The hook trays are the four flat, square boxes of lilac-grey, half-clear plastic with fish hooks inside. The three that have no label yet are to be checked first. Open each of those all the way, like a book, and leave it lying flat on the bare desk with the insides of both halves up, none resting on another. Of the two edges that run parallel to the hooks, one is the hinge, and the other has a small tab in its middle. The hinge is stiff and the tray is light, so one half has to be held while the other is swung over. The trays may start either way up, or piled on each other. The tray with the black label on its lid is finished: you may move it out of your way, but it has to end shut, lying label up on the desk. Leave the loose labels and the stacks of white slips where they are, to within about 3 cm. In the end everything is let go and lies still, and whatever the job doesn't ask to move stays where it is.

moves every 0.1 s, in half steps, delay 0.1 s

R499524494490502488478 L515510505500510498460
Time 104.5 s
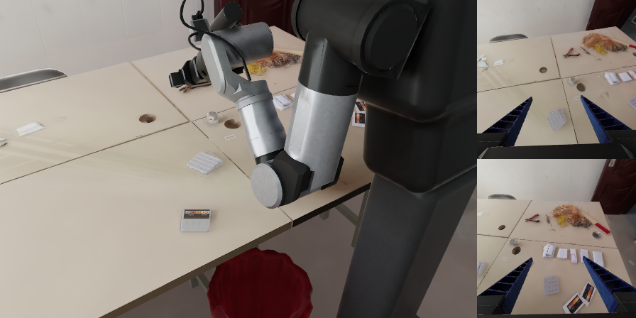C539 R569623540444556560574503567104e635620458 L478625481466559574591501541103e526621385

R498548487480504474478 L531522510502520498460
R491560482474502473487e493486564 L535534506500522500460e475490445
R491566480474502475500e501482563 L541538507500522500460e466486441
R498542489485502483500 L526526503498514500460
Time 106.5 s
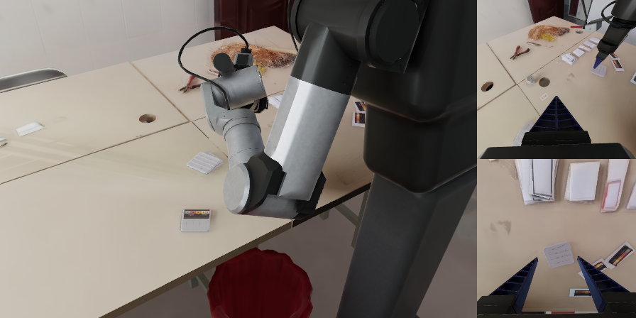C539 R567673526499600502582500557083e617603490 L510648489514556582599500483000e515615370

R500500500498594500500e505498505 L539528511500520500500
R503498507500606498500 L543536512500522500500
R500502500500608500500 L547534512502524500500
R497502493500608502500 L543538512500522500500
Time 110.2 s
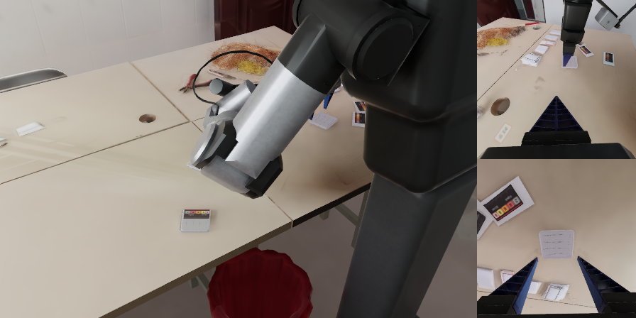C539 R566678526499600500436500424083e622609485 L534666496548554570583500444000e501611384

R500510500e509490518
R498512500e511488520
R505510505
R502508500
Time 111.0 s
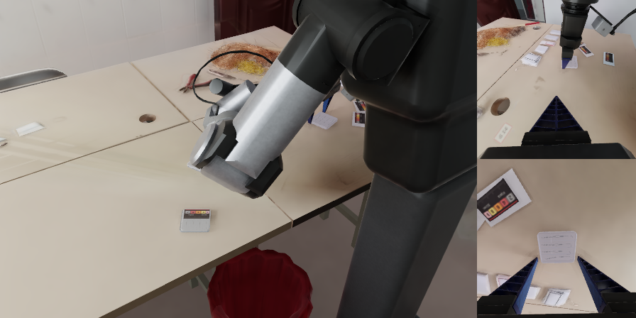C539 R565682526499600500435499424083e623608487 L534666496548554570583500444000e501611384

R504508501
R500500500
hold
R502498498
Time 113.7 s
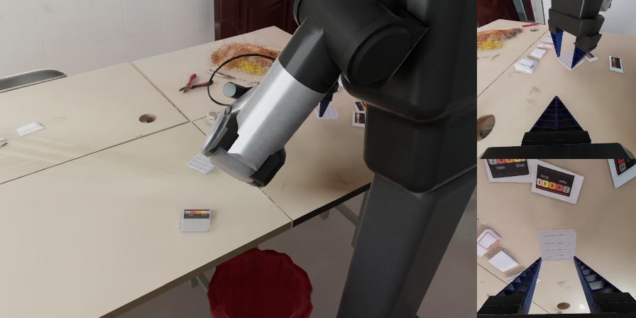C539 R566675525500600499512499401067e627600496 L543671506548552570582500443000e505613394

R477498494500444502490 L525524531502500498500
R460498487499488504490 L520522526
R453498479 L513522519e499494530
R466506486499500504490 L514516515e493490527
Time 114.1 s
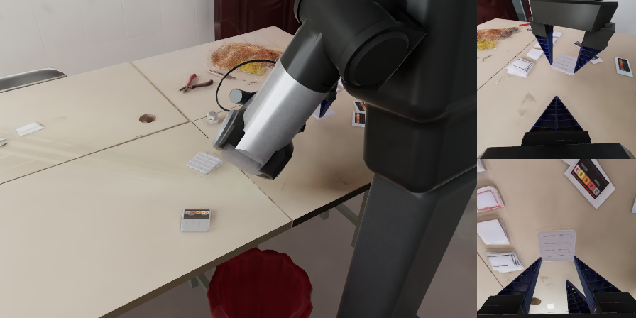C539 R562675524499600499545500411067e624598498 L548676512549550571582500443000e509614400

R473512491 L508514510
R481514493 L508510510
R483510493498498502490 L508508510
R485508495 L505506507
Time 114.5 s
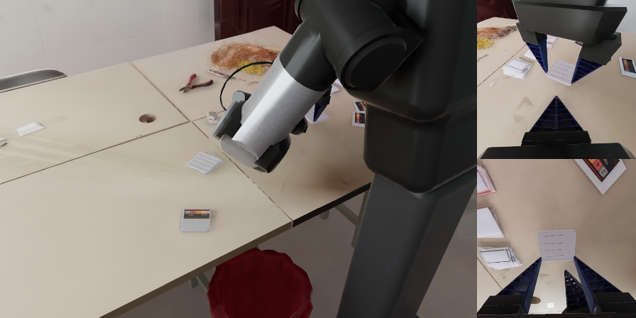C539 R558677522498600498545500410067e621598497 L550678514549551571582500443000e509613405

R487506496 L503504505502500498500e492492511
R487506496499500504490 L505504507e487490514
R487506496 L504510503
R489508494 L506506503
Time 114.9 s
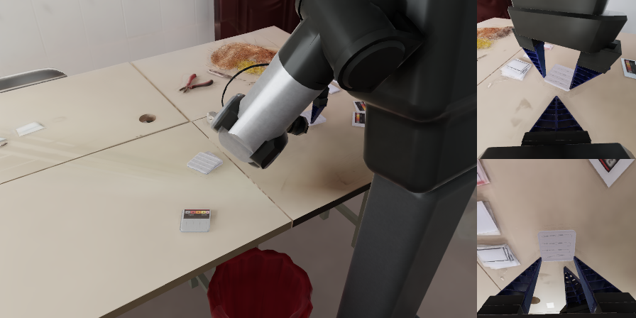C539 R556679521496600498545500411067e619598496 L551679515549550572583500444000e508612407

R491506494 L502504502
R494502499
R494498499
R494498499
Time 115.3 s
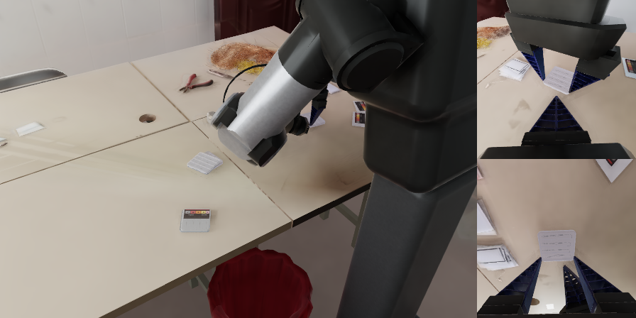C539 R555680521496600497544499410067e618599496 L551680515549550571583500444000e508611408

R494498499
R494498499
R494498499
R496498499
hold
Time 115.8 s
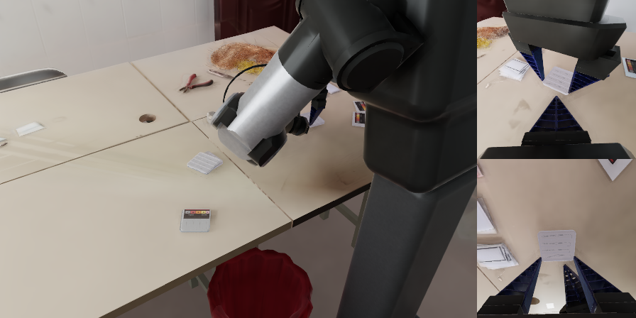C539 R555680521496600497545499410067e618599496 L551680515549550571583500444000e508611408

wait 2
L504500503500500500500
L509500504
L509500504
L509498504
L509498506
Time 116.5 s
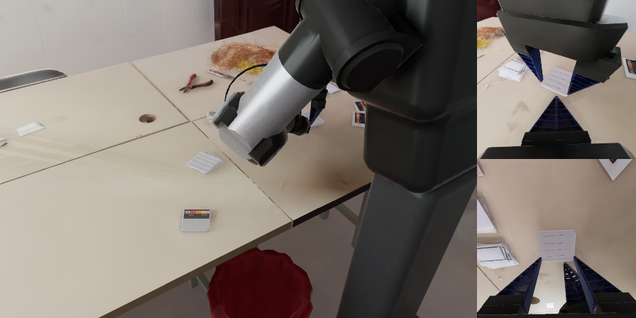C539 R554679521496600497545500411067e618599496 L552680516549550571583500444000e509611408

L513498506
L511500504
L509500504
L513498504
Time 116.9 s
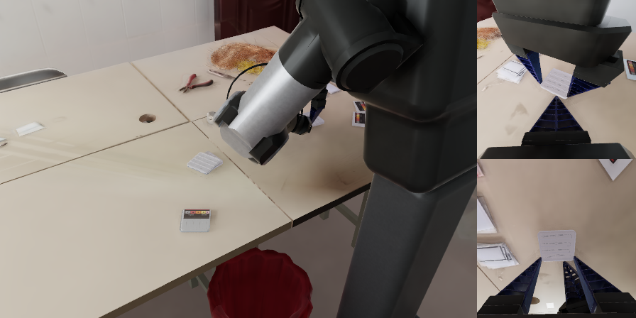C539 R555679521496600498545500411067e618599496 L553680517548551571583500444000e509611409

L500500500
R500500500 L500500500
hold
L504500501
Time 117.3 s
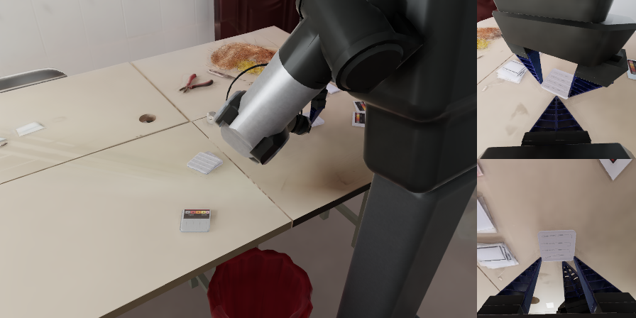C539 R554679521496600497545500411067e618599496 L553681517548551571583500444000e509611410

L506500501
L508500501
R502494502494500513490 L506498501
R504486503487500528490 L506498501
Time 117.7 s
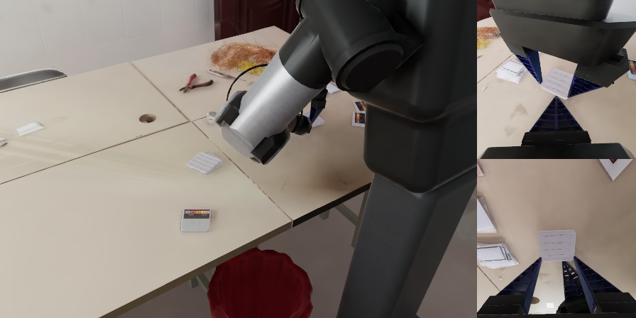C539 R554679521494600497545500411067e619599496 L553681517548551571583500444000e510611410

R506484503483502536490 L506498501
R506484503482502533490 L504498501e491492506
R508484503482502533490 L504498501e489492506
R508484503481502535490 L502500498
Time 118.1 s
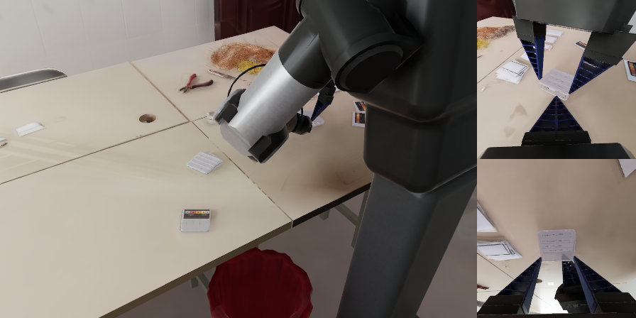C539 R555676521471595485546500411067e630601496 L553681517548550572583500444000e509611410

R506494501488502520490 L499500496
R504500501497504504490 L493500493
L491492496
L490484500
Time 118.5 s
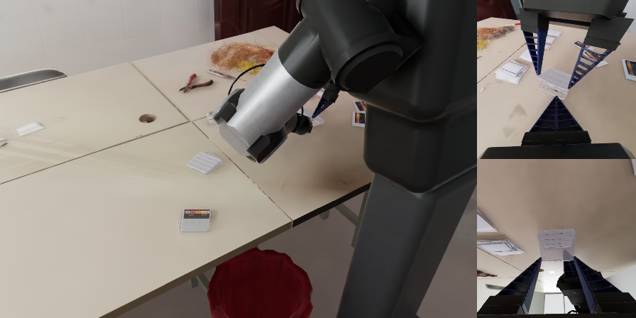C539 R556674522460589480545500411067e634602495 L553680517549550571582500443000e508611410

R505504497 L501488506
R504504499 L507496507
L509500508
L505500507
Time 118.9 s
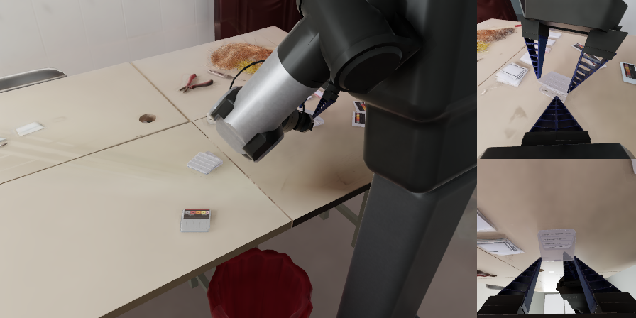C539 R556674521460589480545500411067e634602495 L555678517549550571582500443000e507610411

L505500507
L505500505
L503500505e489488514
L499500504e488488512
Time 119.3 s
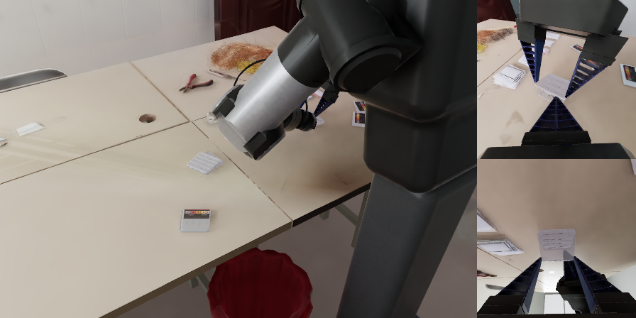C539 R556674522460589480545500411067e634602495 L557678518549550571582500443000e508610412

L491502503
L490502500
L492502501
L492502501
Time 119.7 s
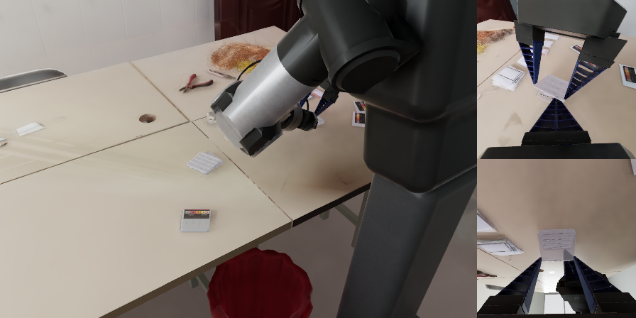C539 R556674522460590480545500411067e634602495 L557678519549550571582500443000e507609413

L492502501
L494502501
hold
hold
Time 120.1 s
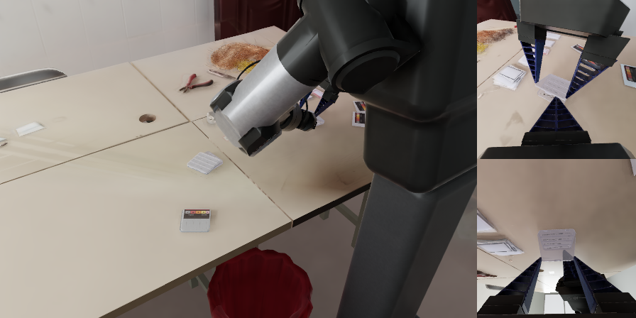C539 R556674522460590480545500411067e634602495 L557678519549550571582500443000e507608413

hold
R500500500500500500508 L502502502500498502508
L506506503
L511506504
L511506504
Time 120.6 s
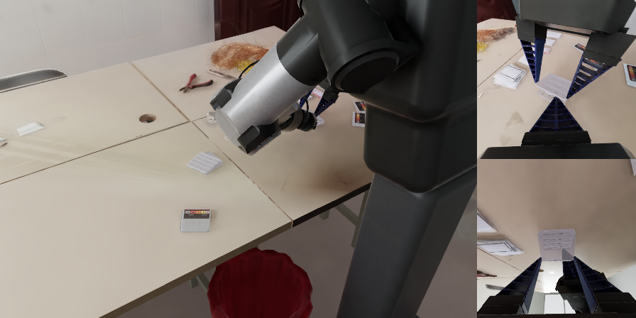C539 R556674522460590480545500411068e634602495 L557679519548551572583501444000e507608414

L508504503
L504504503
L502506500
L500508500
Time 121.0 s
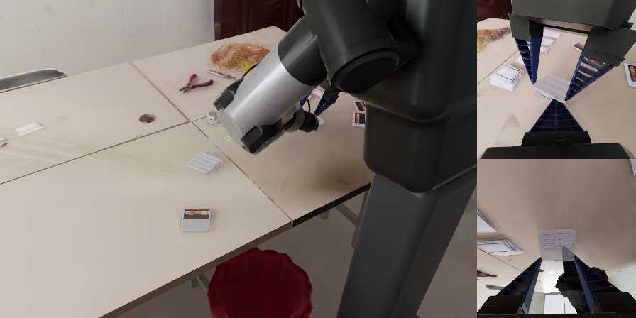C539 R556674522460590480545500411068e634602495 L558680520548551572583501444000e509609415

L502510498
L502510500
L502512498
L500500500
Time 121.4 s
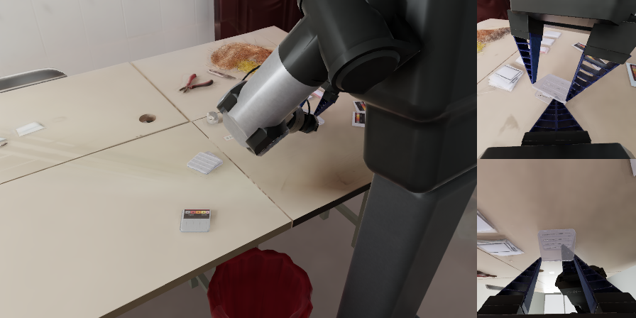C539 R556674522460590480545500411068e634602495 L558681520548550572583501444000e510610415

L500500500500500500500
hold
hold
R506492503
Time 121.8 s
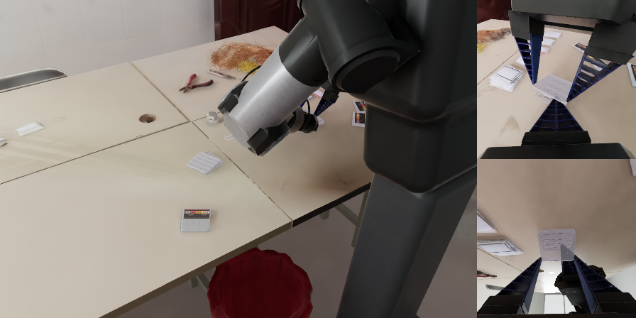C539 R556674522460590480545500411068e635602495 L558681521548550572583502444000e511610415

R513484506 L502504498
R517480509 L502504498
R515484509 L498504498
R511486506500500500508
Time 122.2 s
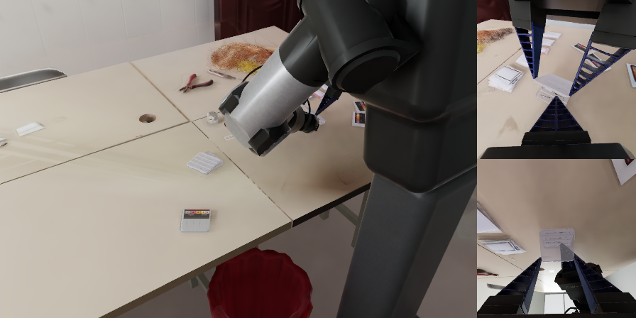C539 R558672523460590480545500411068e636601495 L558681521548550572583501444000e511610415

R506492503
R506494503
R507494505
R509492506
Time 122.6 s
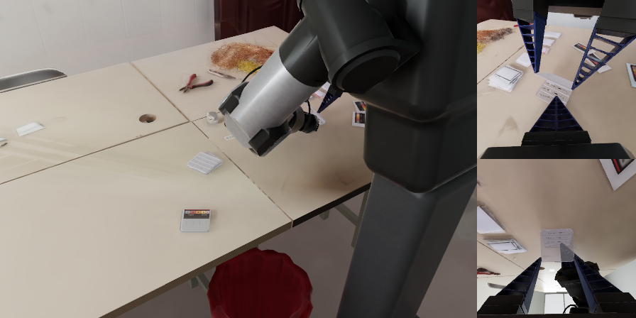C539 R560670523460590480545500410068e638601496 L558681521548550572583501444000e511610415

R511492506
R511494506
R505496505
R502498502
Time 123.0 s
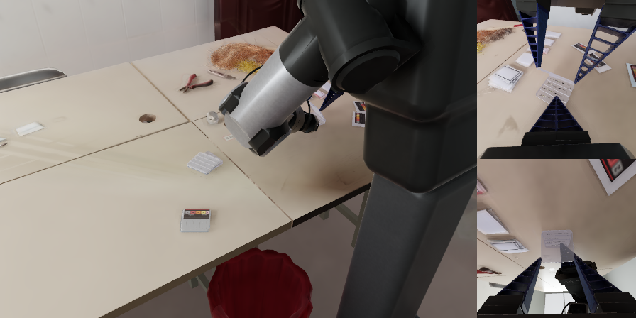C539 R561669524460589480544500410068e639600496 L558681521548550572583501444000e511610415

hold
hold
R494500499506500489515 L500502500498500500490
R489502496512500478515
R466496486515496474509
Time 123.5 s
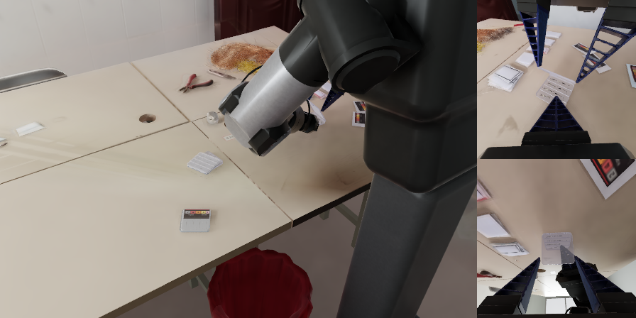C539 R562670525466592483543499410077e637600497 L558681521548550572583501444000e511610415

R455496482515496472500
R457498502515496470500
R468502521515496470500
R508496534513500474500
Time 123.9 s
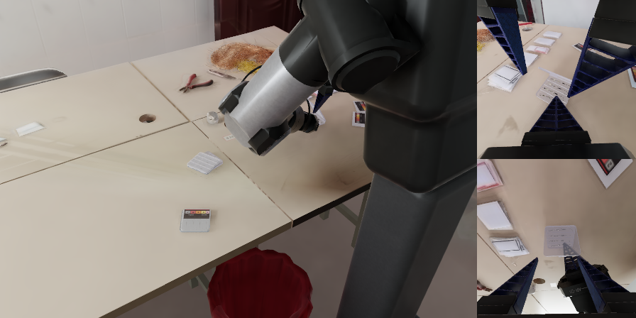C539 R555670525486599493545500410082e626597499 L558681521548550572583500444000e511610415

R543490532510500479500
R542492526506500487500
R543502522503500494500 Le507506495
R550508525503500496500 Le507506495
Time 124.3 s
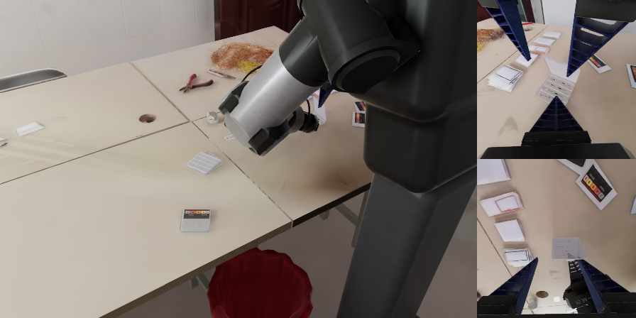C539 R561668531499600499545500411082e622593501 L558681521548550572583501444000e511610415

R558514529
R545528522
R543546520
R532538512
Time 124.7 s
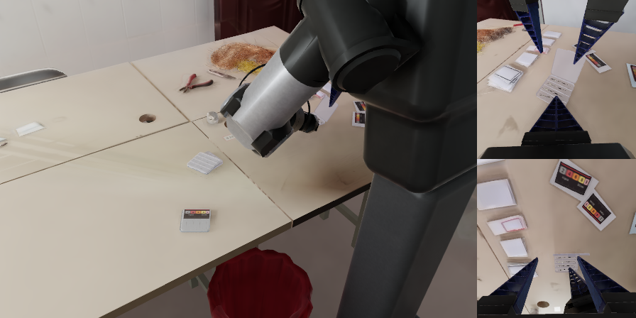C539 R571673536500600501545501411082e628594502 L558681521548550572583501444000e512610415

R519534505
R509536506
R508532499
R503518496
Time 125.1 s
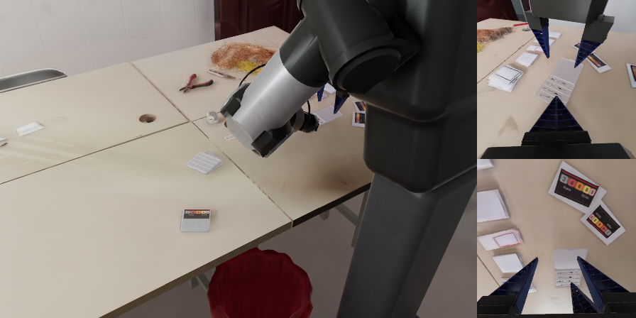C539 R576680538500600501544500410082e629595501 L558681521548550572583501444000e512610415

R498506498
R499504496
R499488496 L500490498
R499474496 L500478498
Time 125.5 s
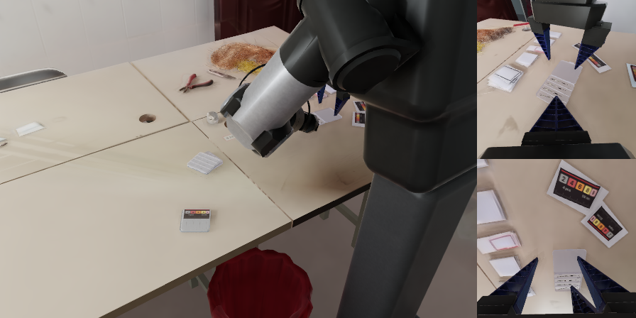C539 R576680538500600500544500410082e629595501 L558681521548550572583500444000e511610414

R498452500 L496454491
R496438499 L494430487
R494458501 L501448492
R493484503 L510476502e488492500
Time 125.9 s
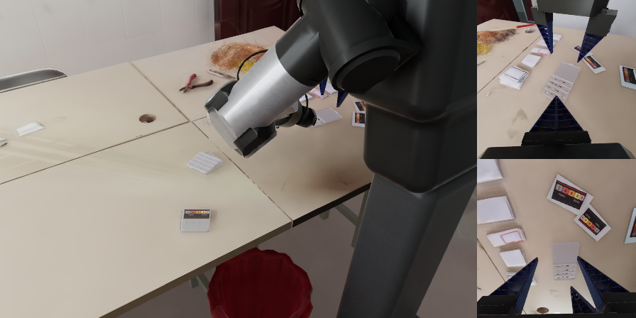C539 R576672538501600500544500410082e631593502 L556674518547552571583501445000e504608411

L508492503e495494507
L503492505
L503492505
L503492505
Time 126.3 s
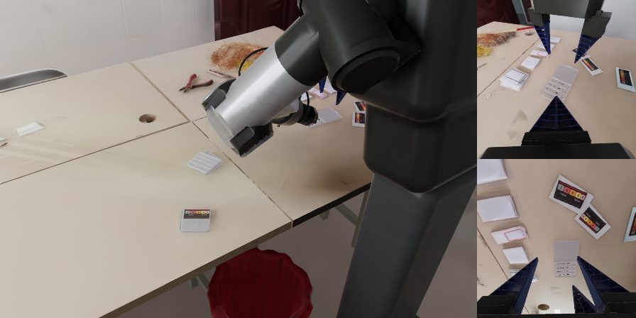C539 R576671538500600500544500410082e631593503 L556673518548551572583501444000e503607411

L504494503
L504494503
L502496502
hold
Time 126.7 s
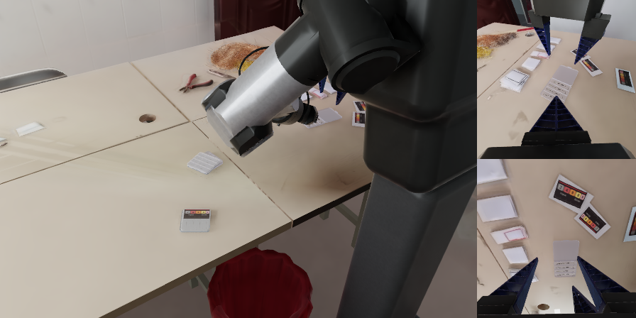C539 R576671538500600500544500410082e631593503 L556672518548551572583501444000e503607411

hold
hold
hold
R500494500500488500460 L475500483489496504540
R500486500500476500460 L449500467477492512540
